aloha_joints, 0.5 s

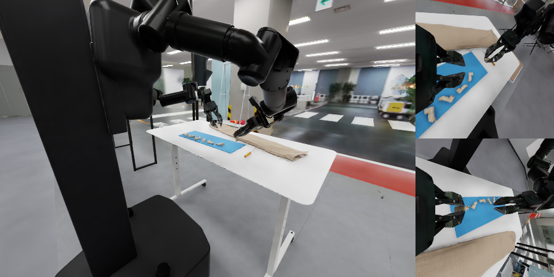R joints -55 -63 78 -80 -42 -1 62, 417 -229 84, -5 76 -65, 98 -9 -18, 15. L joints -37 18 -44 -91 -24 6 -77, 426 -85 115, -6 -63 -77, -81 48 -33, 20. Camera -281 -703 361, 66 67 -33, 71 -70 0
[-0.639, 0.314, -0.768, -1.597, -0.427, 0.099, -1.341, 0.21, -0.953, -1.092, 1.353, -1.390, -0.738, -0.011, 1.079, 0.16]

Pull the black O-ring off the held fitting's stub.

[-0.793, 0.086, -0.927, -1.366, -0.436, 0.183, -1.242, 0.20, -0.913, -0.960, 1.240, -1.148, -1.035, 0.429, 1.235, 0.00]
